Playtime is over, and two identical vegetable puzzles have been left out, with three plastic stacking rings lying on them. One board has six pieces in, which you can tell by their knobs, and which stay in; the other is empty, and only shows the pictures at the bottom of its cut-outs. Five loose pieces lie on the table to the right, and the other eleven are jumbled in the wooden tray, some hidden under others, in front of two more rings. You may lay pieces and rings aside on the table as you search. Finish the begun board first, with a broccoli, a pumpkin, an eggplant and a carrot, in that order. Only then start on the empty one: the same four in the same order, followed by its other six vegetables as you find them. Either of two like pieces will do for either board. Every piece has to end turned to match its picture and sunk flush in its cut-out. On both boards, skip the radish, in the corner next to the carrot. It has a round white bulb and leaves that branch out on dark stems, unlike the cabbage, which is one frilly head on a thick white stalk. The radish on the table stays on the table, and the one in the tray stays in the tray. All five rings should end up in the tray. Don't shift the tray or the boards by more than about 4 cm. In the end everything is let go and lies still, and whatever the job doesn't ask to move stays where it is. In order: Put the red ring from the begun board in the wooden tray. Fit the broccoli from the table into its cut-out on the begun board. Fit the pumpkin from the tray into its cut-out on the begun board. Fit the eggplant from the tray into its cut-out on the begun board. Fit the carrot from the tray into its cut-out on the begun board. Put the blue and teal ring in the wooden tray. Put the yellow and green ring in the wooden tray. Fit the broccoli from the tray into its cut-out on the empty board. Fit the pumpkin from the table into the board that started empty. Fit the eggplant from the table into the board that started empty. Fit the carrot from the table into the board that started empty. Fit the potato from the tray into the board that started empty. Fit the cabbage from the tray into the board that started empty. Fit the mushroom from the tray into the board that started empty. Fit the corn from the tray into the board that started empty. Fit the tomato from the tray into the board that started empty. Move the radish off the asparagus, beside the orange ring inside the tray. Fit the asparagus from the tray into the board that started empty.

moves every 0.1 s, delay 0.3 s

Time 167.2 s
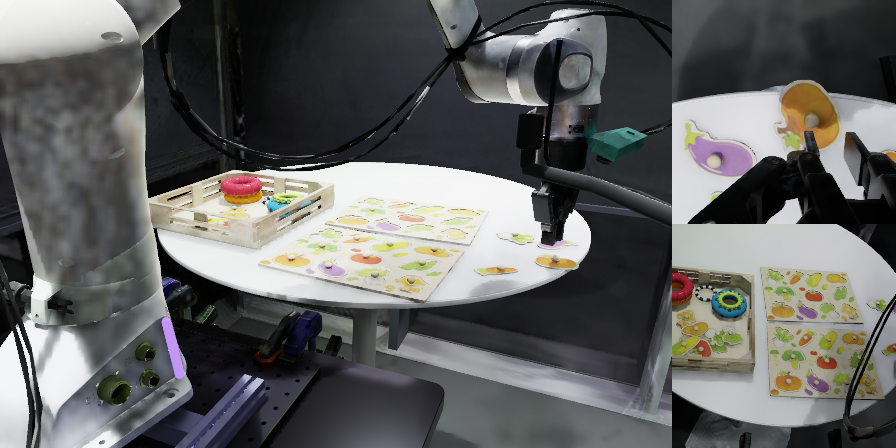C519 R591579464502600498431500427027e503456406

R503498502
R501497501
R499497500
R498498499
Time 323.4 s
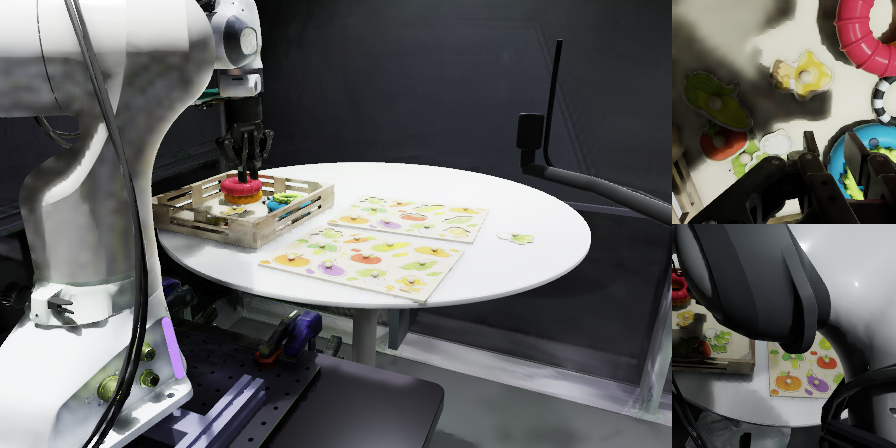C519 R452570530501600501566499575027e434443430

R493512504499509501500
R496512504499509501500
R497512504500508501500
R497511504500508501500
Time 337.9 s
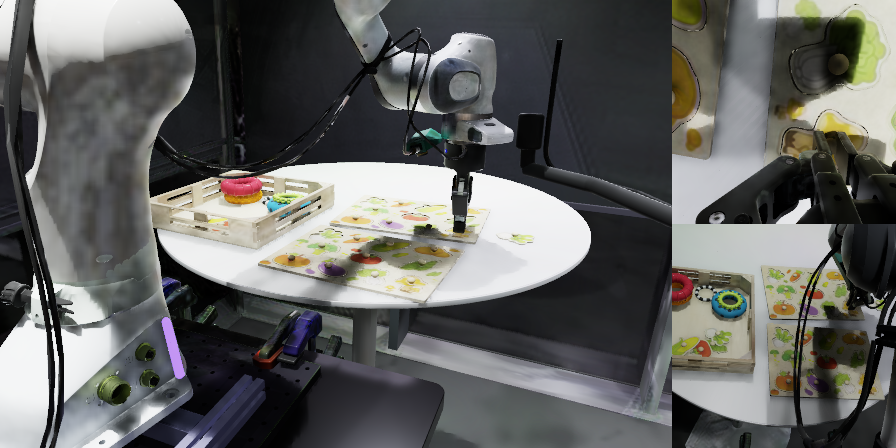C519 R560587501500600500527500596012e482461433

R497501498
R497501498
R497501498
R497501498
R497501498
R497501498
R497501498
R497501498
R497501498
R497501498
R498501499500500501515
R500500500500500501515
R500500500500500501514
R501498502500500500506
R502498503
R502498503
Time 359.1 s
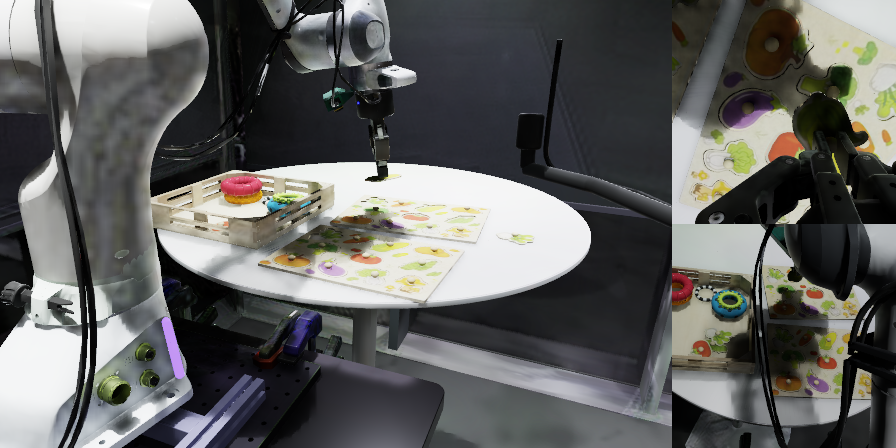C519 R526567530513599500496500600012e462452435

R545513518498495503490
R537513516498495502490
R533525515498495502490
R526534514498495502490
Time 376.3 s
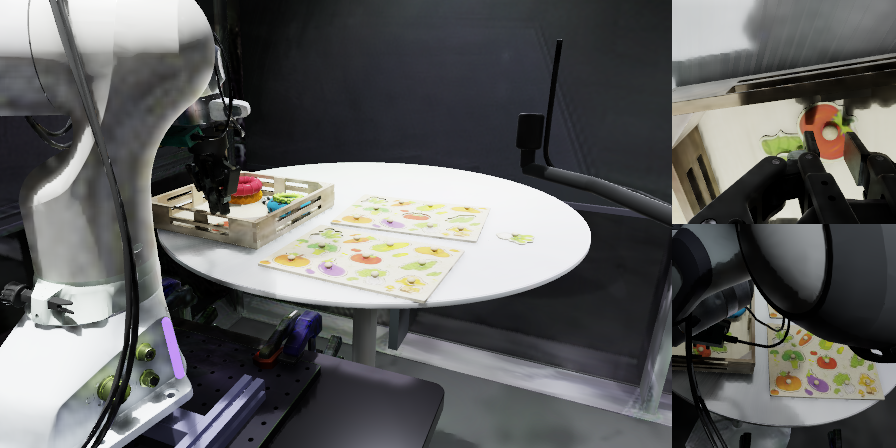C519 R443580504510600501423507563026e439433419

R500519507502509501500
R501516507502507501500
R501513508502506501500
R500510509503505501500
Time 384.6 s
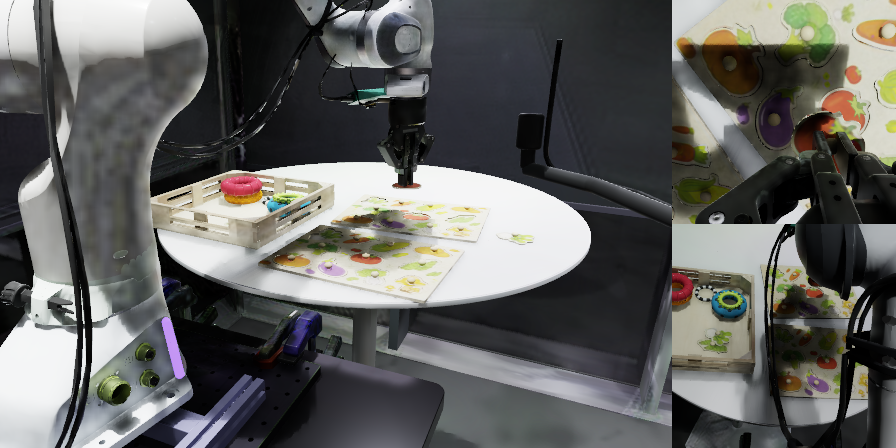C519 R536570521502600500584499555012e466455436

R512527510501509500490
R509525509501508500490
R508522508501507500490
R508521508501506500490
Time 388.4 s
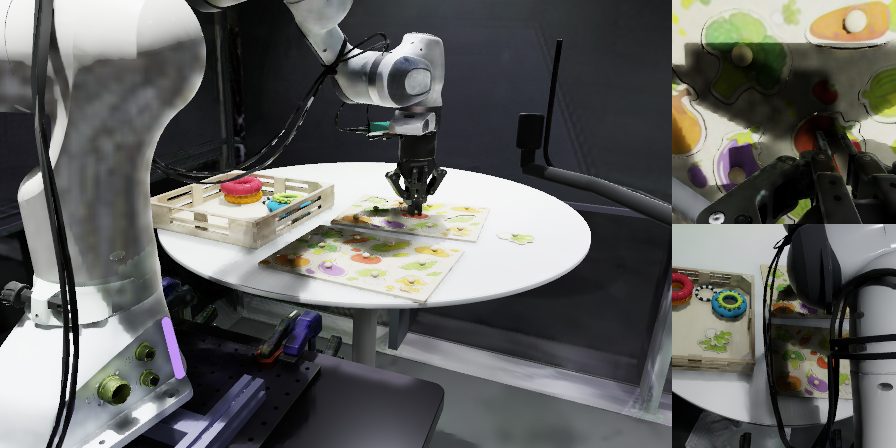C519 R541587525501600500594499534012e471470443

R502500500
R502500499
R501501498
R501501497
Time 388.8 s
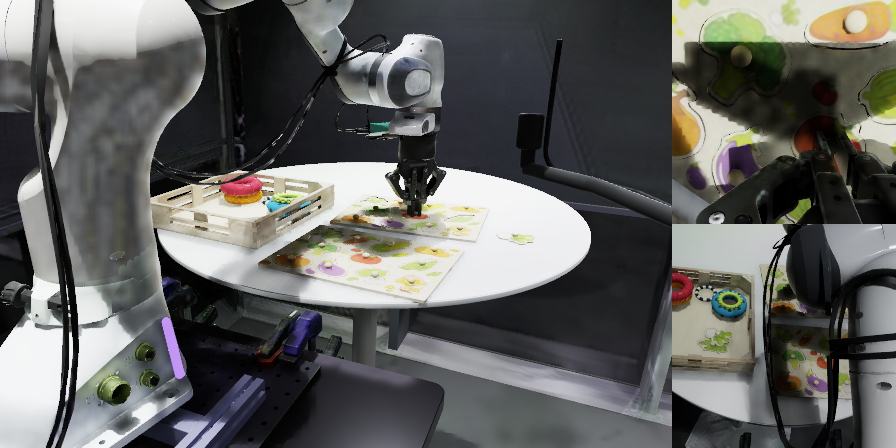C519 R541587526501600500594499534012e471471443

R501501497
R501501497
R501501497
R501501497
R501501497
R501501497
R501501497
R501501497
R501501497
R501501497
R501501497
R501501497
R500501499500500499515
R500500500500500499515
R500500500500500499514
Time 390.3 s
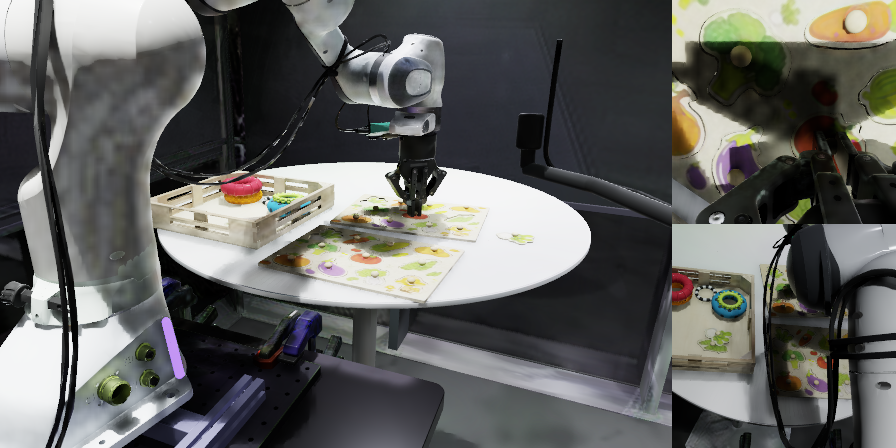C519 R541587526500600500594500534012e471471443

R499500501500500499505
R499500501
R499499501
R499499501
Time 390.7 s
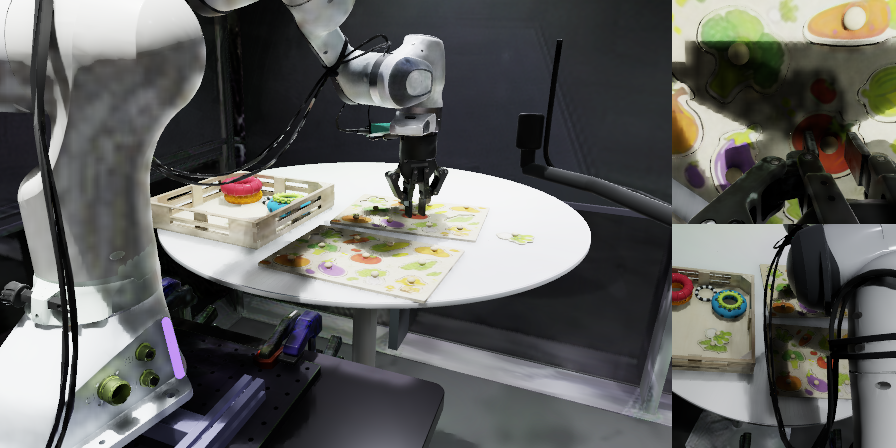C519 R542588525501600500594499534027e471471443

R498499501
R499499501
R499499501
R499499501
R499499501
R499499501
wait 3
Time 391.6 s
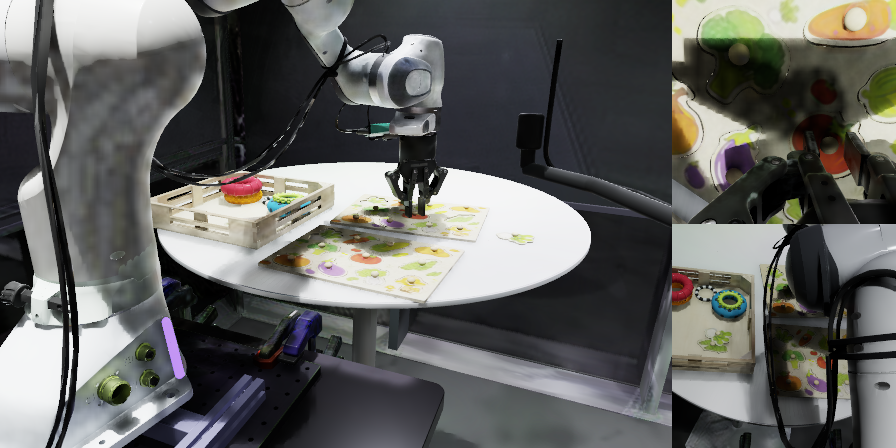C519 R542588526501600500594499534026e471471443

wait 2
R500488499
R500477499500499501500
R491465498499491501500
R483453497499483501500
R467456494498476503500
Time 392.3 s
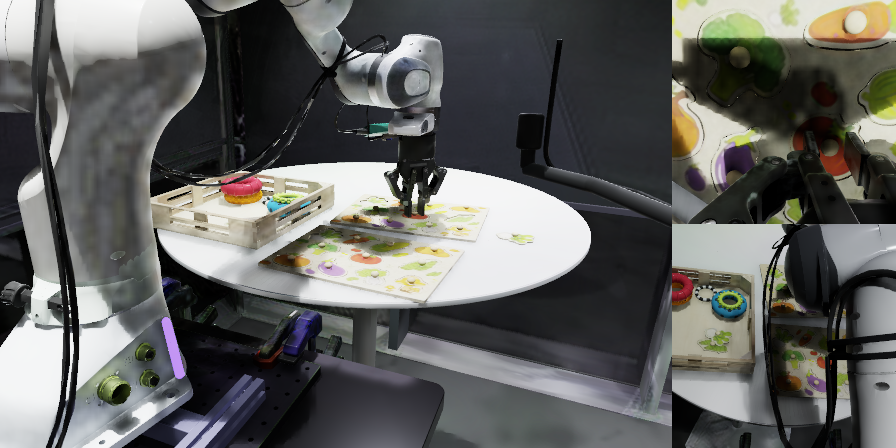C519 R542587526502600500594499534026e470471443

R454464490498473504500
R459475488498479504500
R456482486499478505500
R455485486499477504500
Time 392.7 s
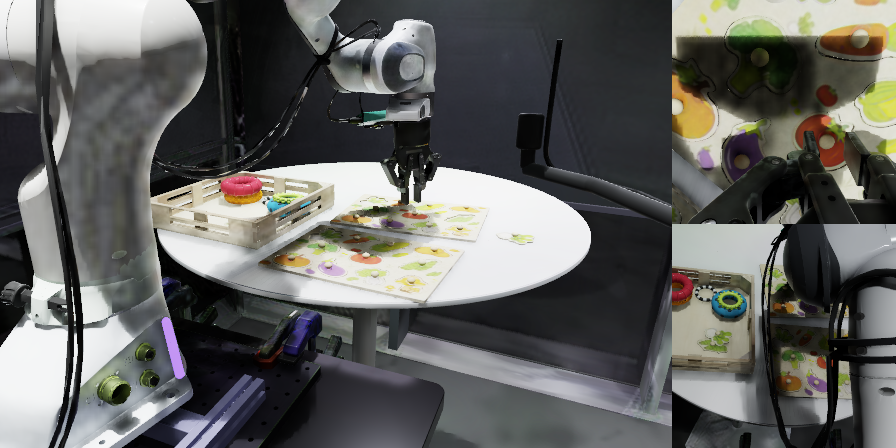C519 R538580527504600500588497547026e468466442

R464487488500480504500
R461485489500479503500
R458484490501477503500
R466484491501480503500
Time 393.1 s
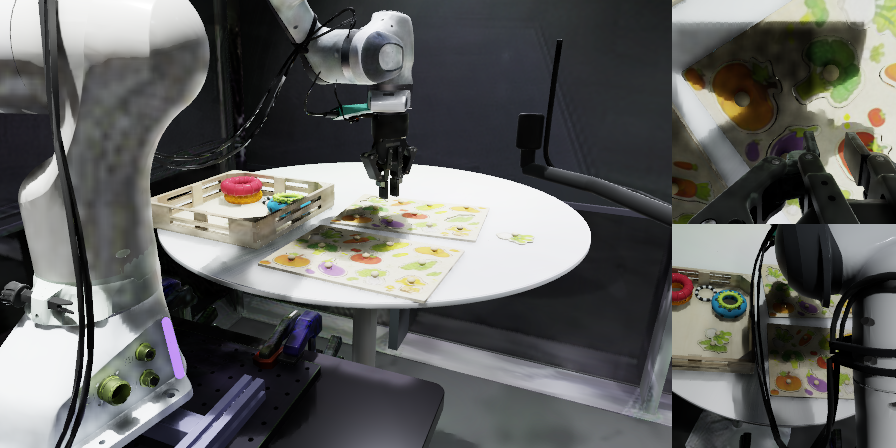C519 R526577525502600497578500563026e463459440

R462483491501479504500
R459482490501477504500
R467483492501481503500
R463483492501479503500
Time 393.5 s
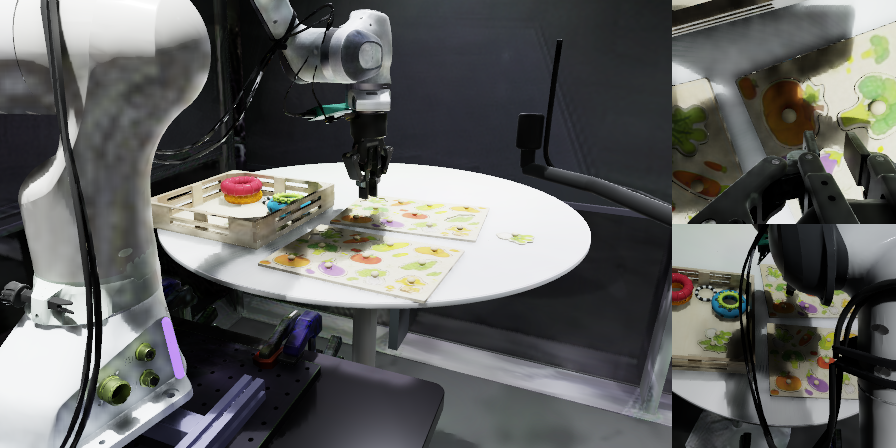C519 R515577523501600496565502576026e458453437

R460483491501477503500
R468484492501480503500
R465484492501479503500
R462483492501477503500
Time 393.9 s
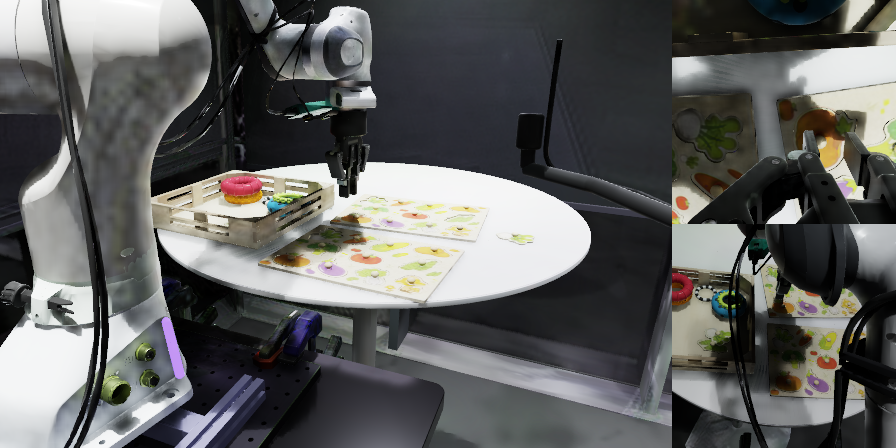C519 R504575522500600496550504587026e455449434

R470484493501481503500
R466483493501479503500
R463483493501477503500
R471484494502481502500
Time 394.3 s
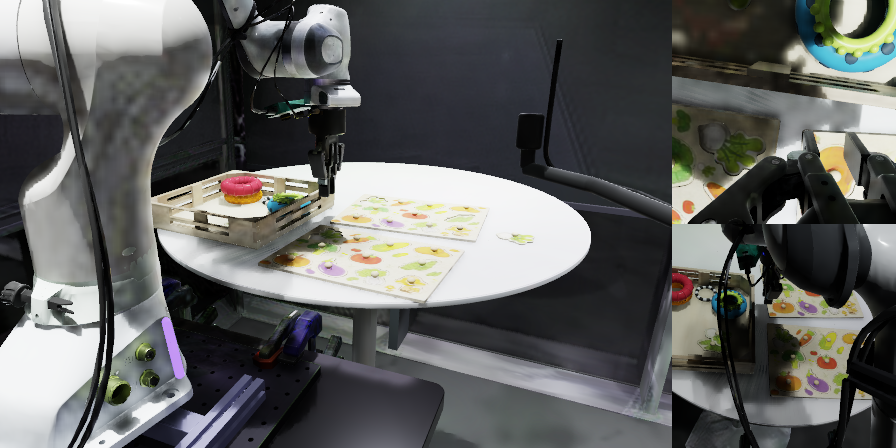C519 R493575520499600495532505595026e452445432

R467483493502479502500
R464483493502477503500
R471483494501481503500
R468483494501480503500
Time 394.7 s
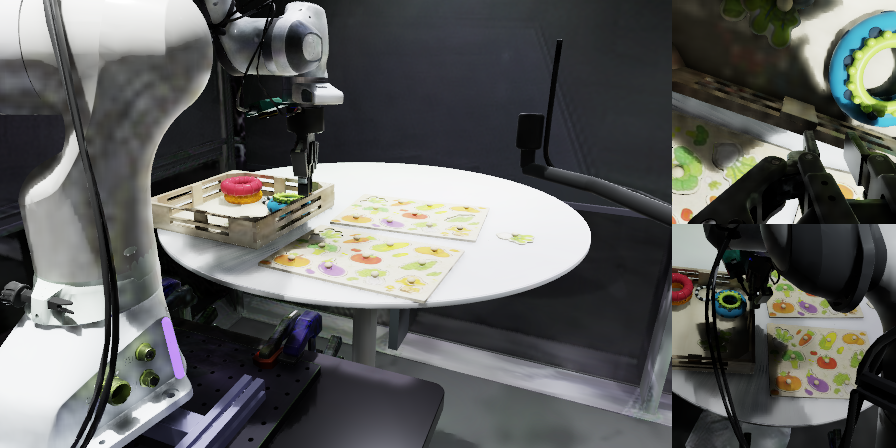C519 R483574519498600494514506599026e450442429

R466483494501478503500
R472484495501481502500
R474491495502481502500
R479497496502482502500
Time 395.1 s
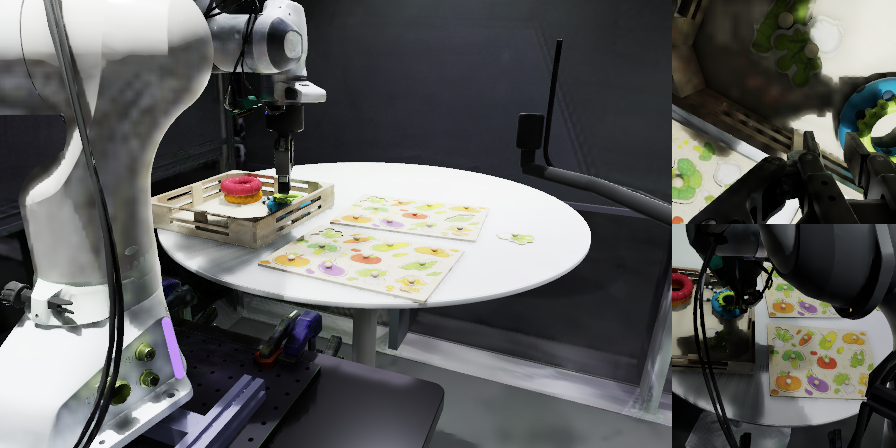C519 R472572517497600494496506600026e447439426

R483501496502483502500
R487501497501485502500
R494501500501487502500
R499501502501489502500
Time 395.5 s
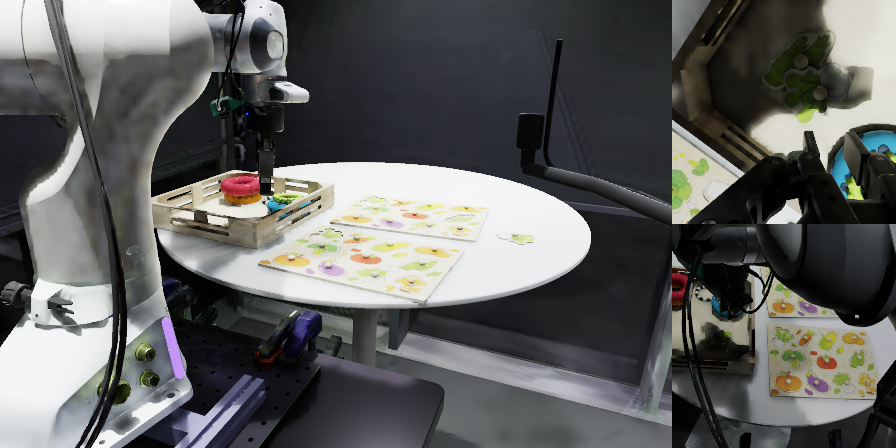C519 R463573515496600493479506598026e446438425

R503502504502491502500
R504504505502492501500
R504505505501493501500
R504505505501493502500
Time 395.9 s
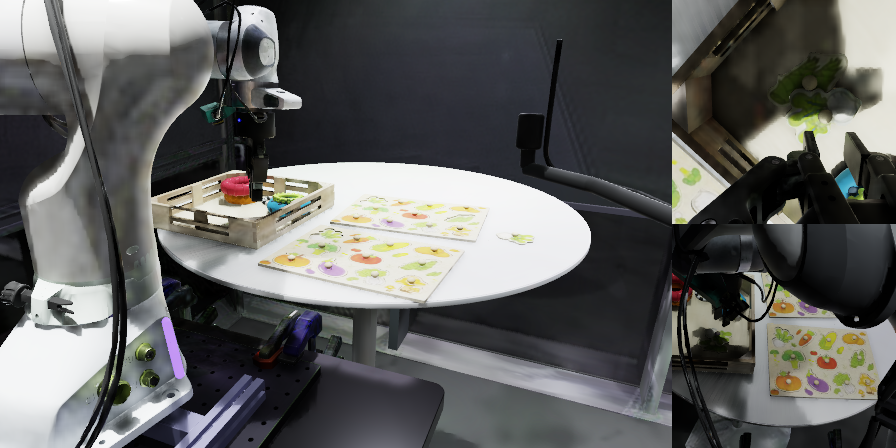C519 R459576513496600493468506595026e445438425

R504504506501493502500
R505501507501495502500
R506498507501496502500
R506496507501497502500
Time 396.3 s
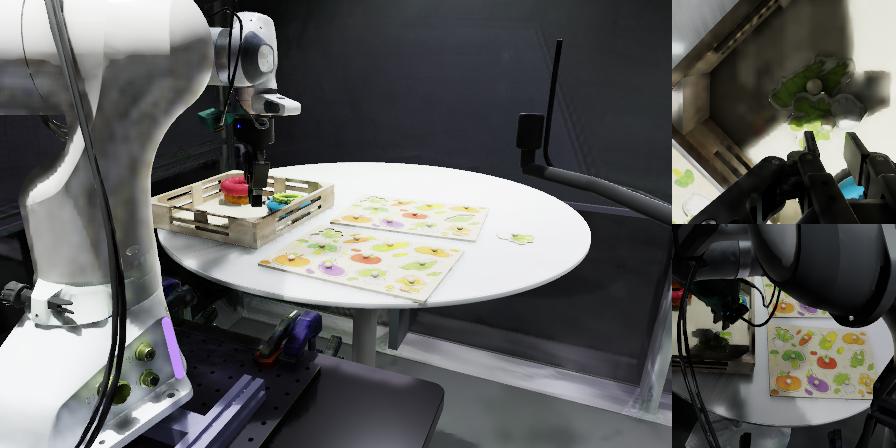C519 R459578513496600493464505593026e445439426

R506494508502497501500
R506494508502498501500
R506494508
R505494506
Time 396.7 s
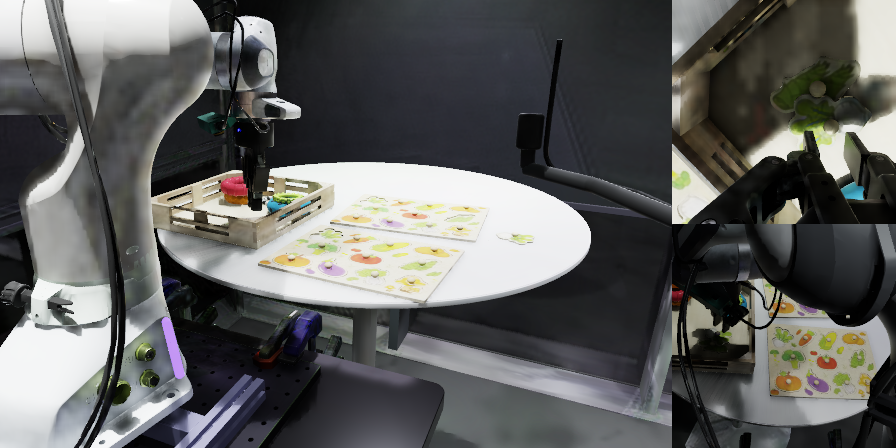C519 R458580513496600492462506592026e445439427

R504495505
R502496504
R500497502
R498498500
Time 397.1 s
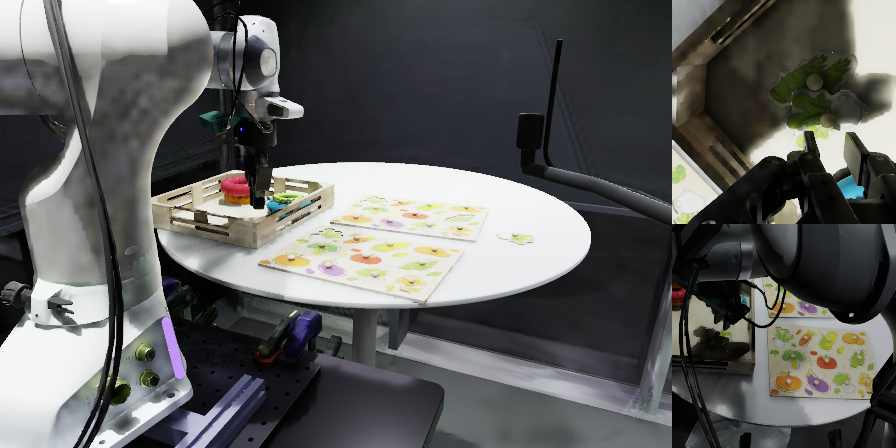C519 R460579514496600494461504592026e446439427

R498499499
R499500498
R500500497
R500500498
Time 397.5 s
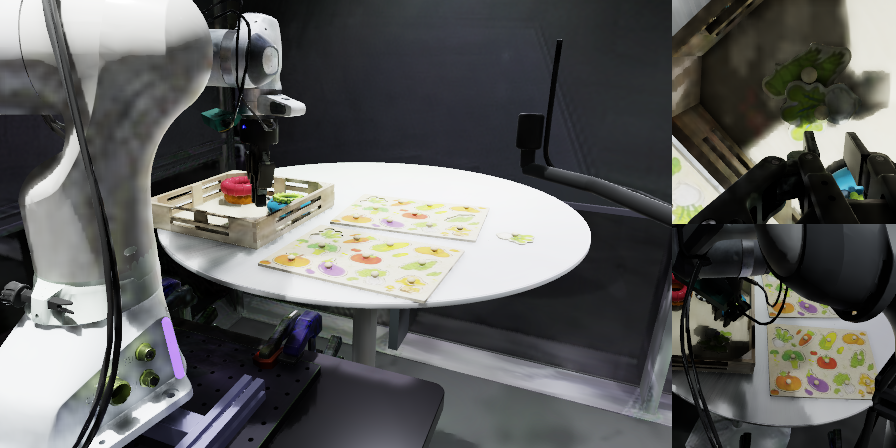C519 R460578515495600495460503592026e447439427

hold
hold
hold
hold
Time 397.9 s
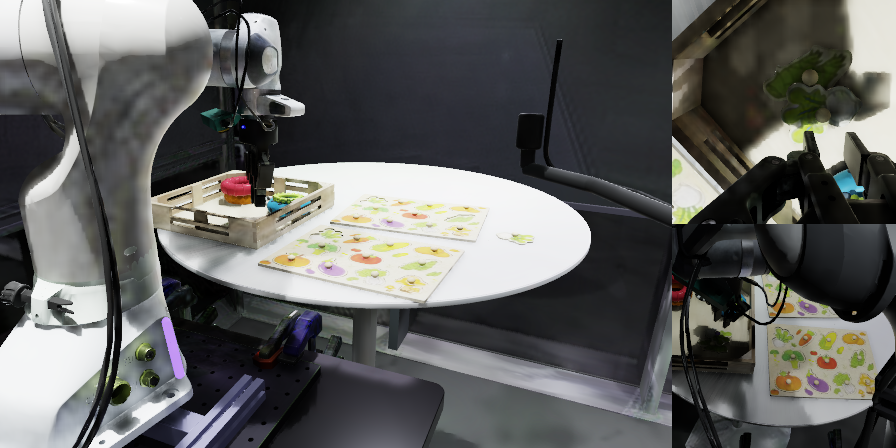C519 R460579515495600494460503591026e447439427

R498506498
R496511497499500500500
R495516496
R495516497
R494516497
R494515499
R493515500
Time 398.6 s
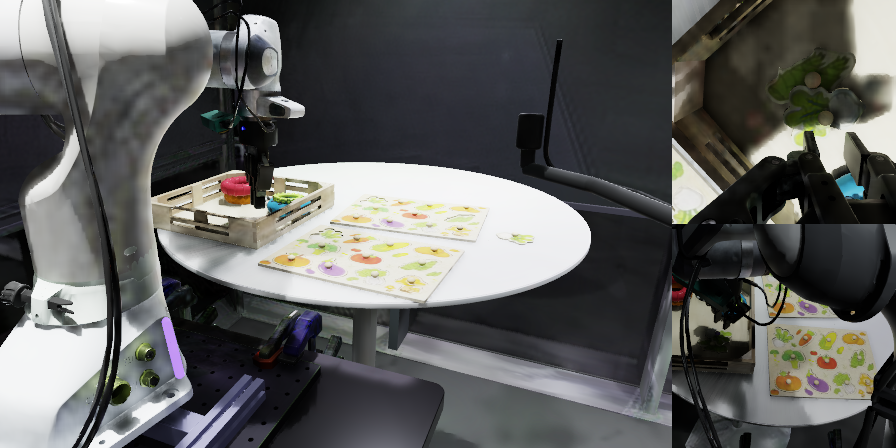C519 R459580514495600493460505591026e447440427

R493515501501500501500
R493516501
R494516502
R495513503
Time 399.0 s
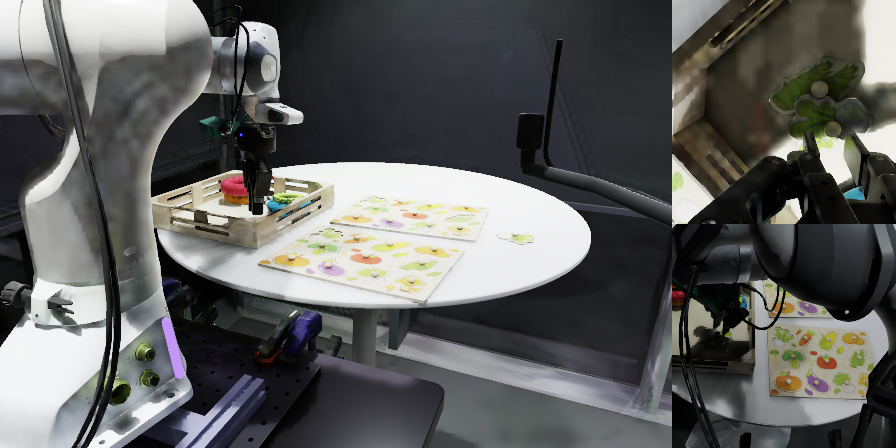C519 R458583512495599491459506591026e447441429

R496510504
R497508504
R497506504
R497506504
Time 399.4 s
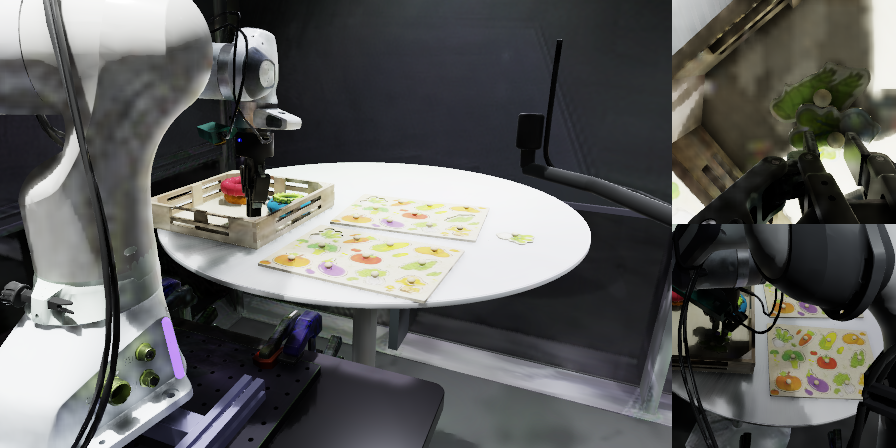C519 R458585512495599490459507591026e446442429

R497506504
R497506503
R497505501
R497503500
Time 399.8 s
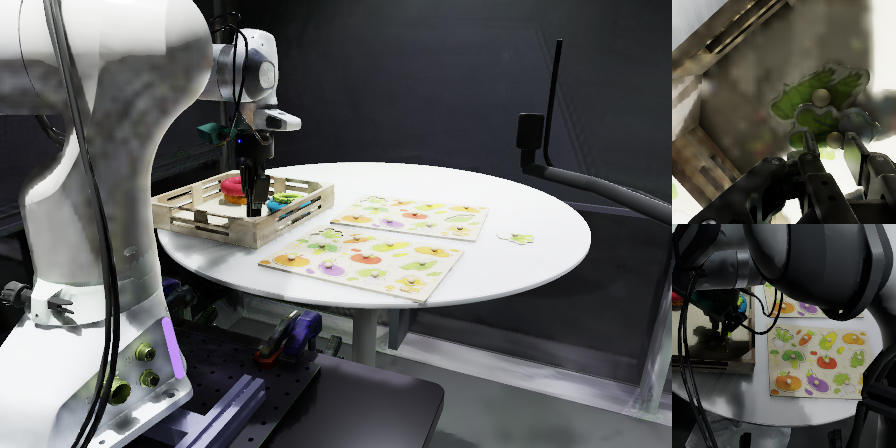C519 R458585512495599491459506591026e446442430

hold
hold
R500498499
R500498499
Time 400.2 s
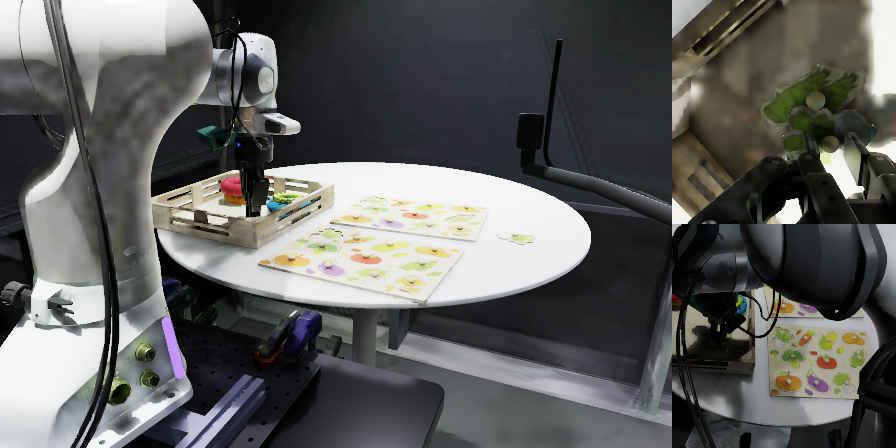C519 R457587513494600492459505591026e446443430

R500498499
R500498499
R500498499
R500498499
R500498499
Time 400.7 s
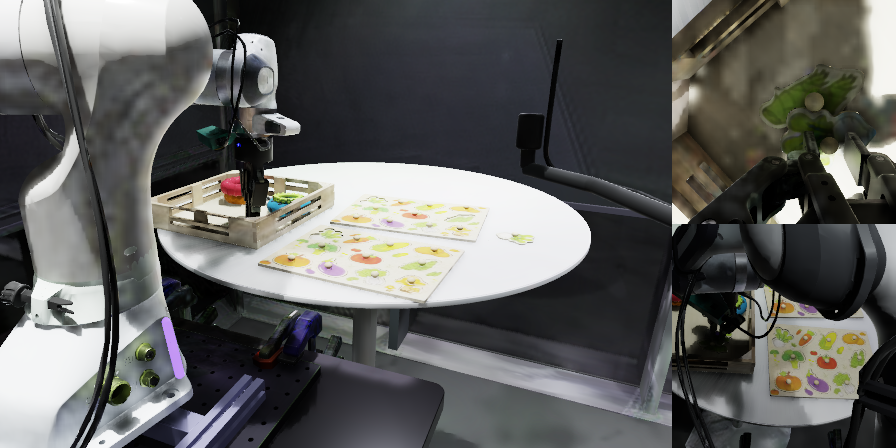C519 R457587513494600493460504591026e446443430

R500498499
R500498499
R500498499
R500499498
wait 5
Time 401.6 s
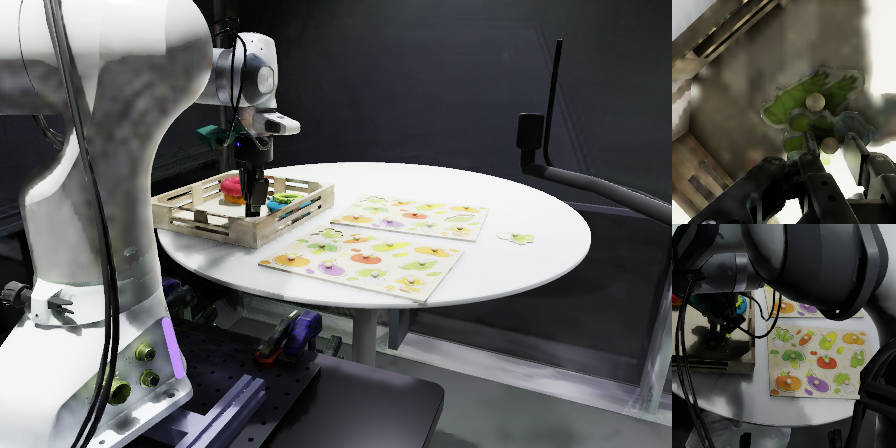C519 R457587513494600493459504591026e446443430

hold
R501500501500500500474
R501500501500500500474
R501500501500500500478
R501500501500500500488
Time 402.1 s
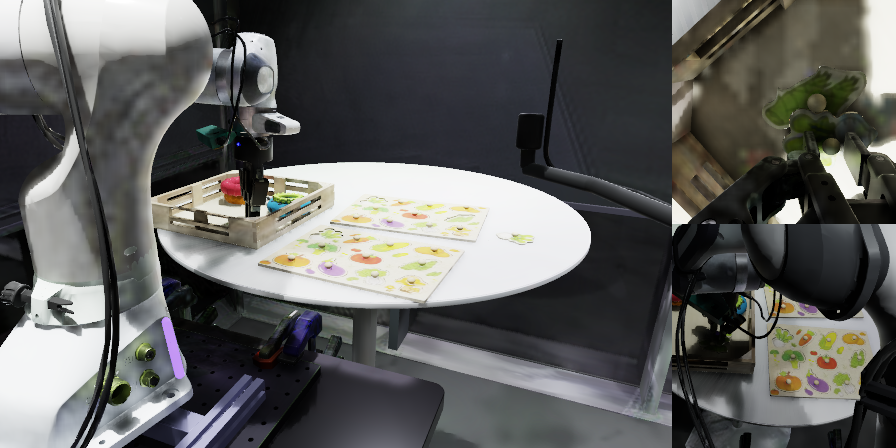C519 R457587513494600493459504591025e446443430

R501500501500500500488
R501500501500500500488
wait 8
R500489501
R500478501
R499469503501492500490
R498464503501484500490
R495467509501478499490
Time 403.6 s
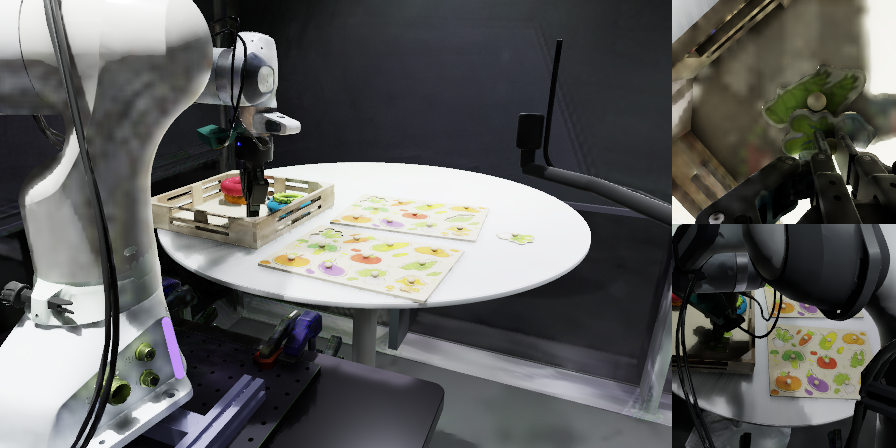C519 R457586513494600493459504591012e446442430

R493474514501474499490
R491485521501472498490
R490494526501471498490
R491500529501471497490
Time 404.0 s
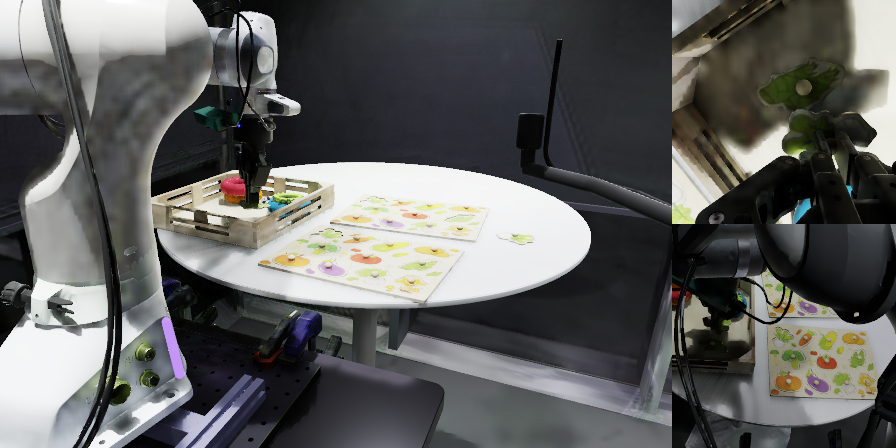C519 R456577516494600496447500585012e446439426

R493505532501472497490
R495512533501472497490
R495517534500472497490
R497525529500472497490
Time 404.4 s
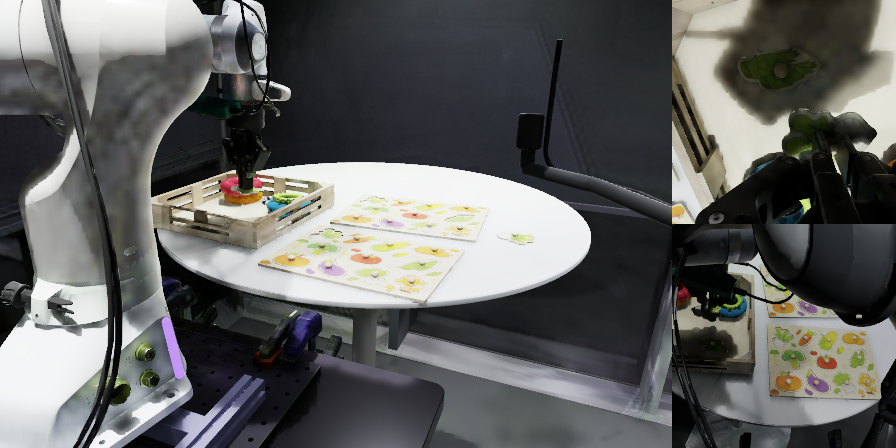C519 R452572523495600498426498567012e446439426

R499530523500474497490
R501528517500479498490
R503527513500484498490
R503523511501488498490
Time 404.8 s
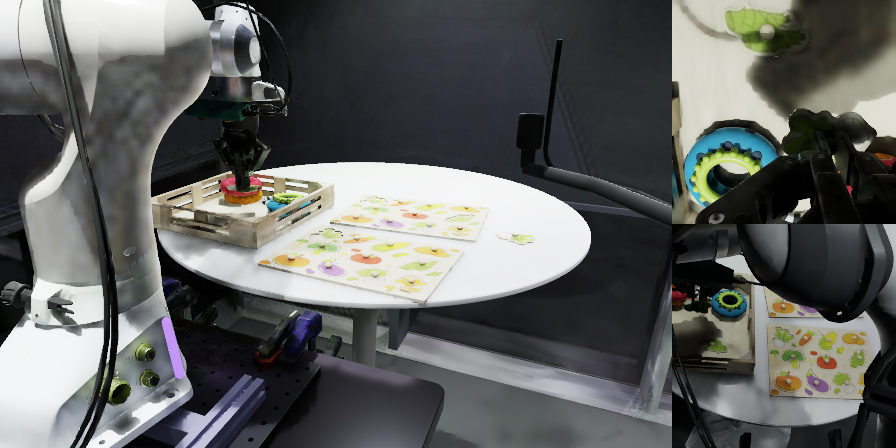C519 R449574531497600500410498544012e446443431

R503520509501491498490
R502518508501492498490
R502517507501494498490
R502515507501495499490
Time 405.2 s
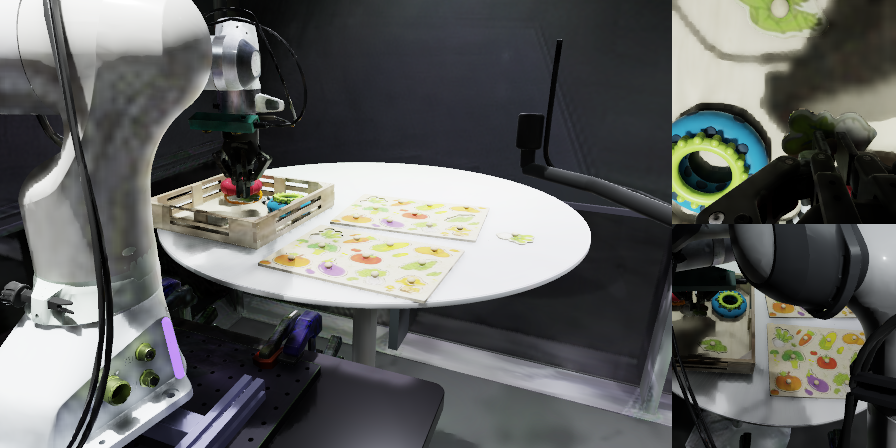C519 R449580533498600499405499530012e447448435

R502515507501497499490
R502513506
R502512506
R502511506
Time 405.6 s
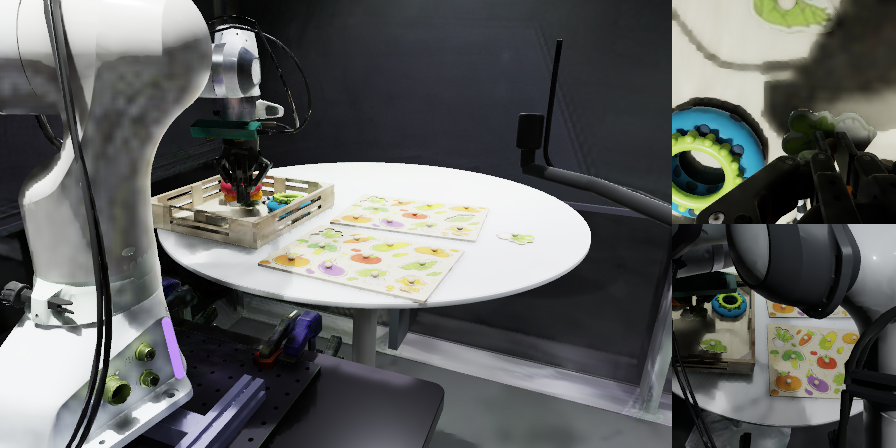C519 R449583533499600499403499525012e447449436

R502510506
R502509506
R502508506
R502508506
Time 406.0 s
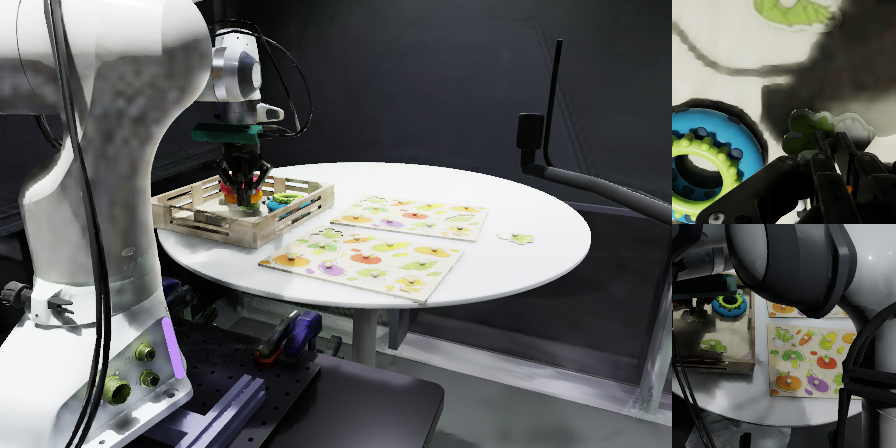C519 R449585533498600499403499525012e447450437

R502507505
R501505504
R500503502
hold
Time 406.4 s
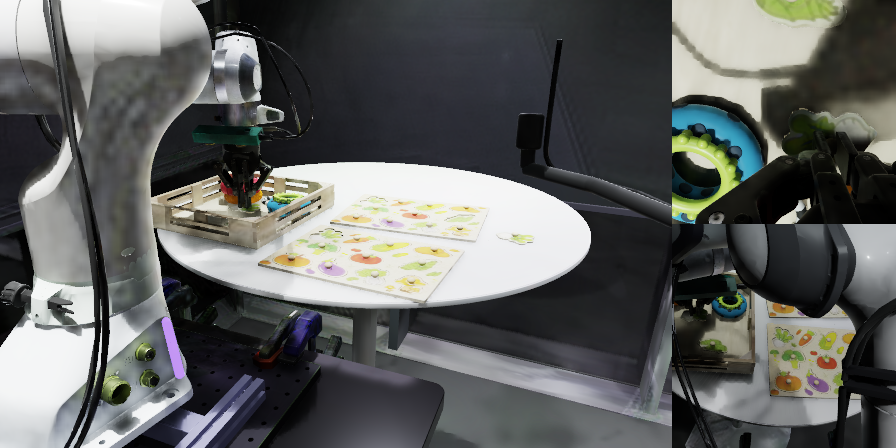C519 R450586534499600500403499523012e448451437

hold
hold
hold
hold
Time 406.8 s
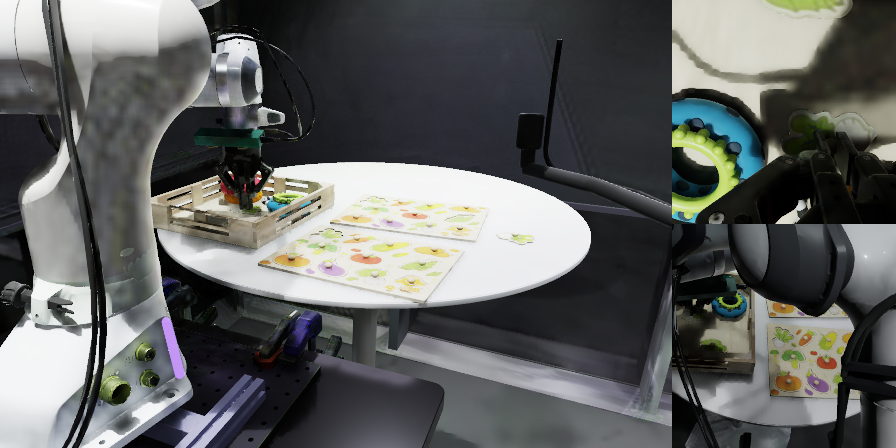C519 R450587535499600500403499523012e448452438

hold
R500500499499500500514
R500500500499500500514
R500500500499500500514
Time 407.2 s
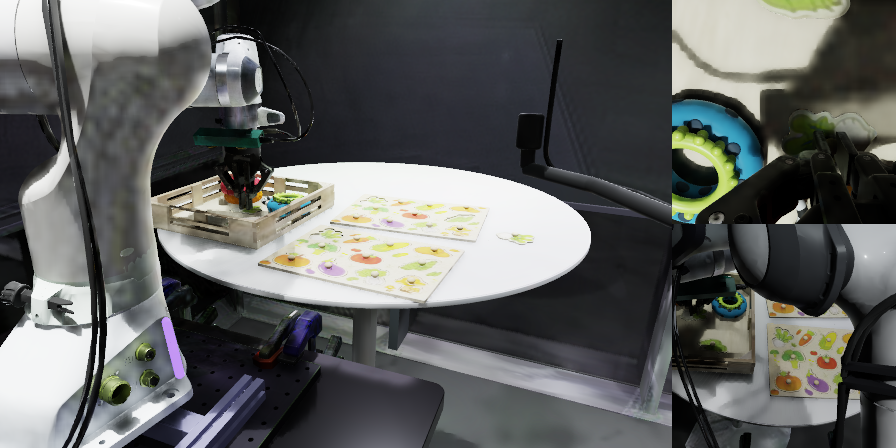C519 R450587535499600500403499524012e448452438

R500499500500500500505
hold
R500498501
R500498501
